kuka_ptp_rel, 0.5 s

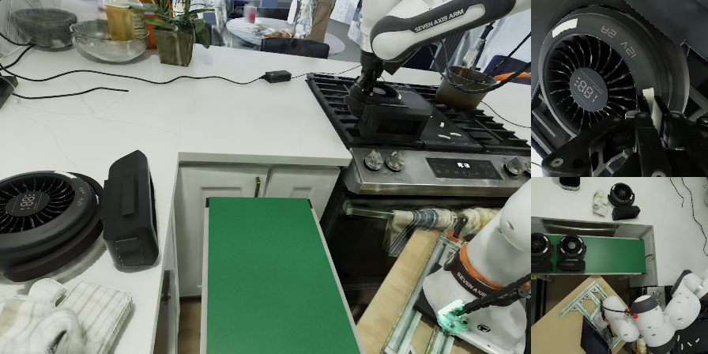R joints -13 -5 -9 -125 -33 126 2, 485 -286 160, -3 -47 -88, 8 88 -47, 11. Camera 180 637 486, 44 -64 -63, -74 -66 15

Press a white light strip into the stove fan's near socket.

PTP_REL {A1 -0.28, A2 0.84, A3 -0.42, A4 -0.45, A5 -0.38, A6 1.44, A7 0.18}
GRIP(0.0)
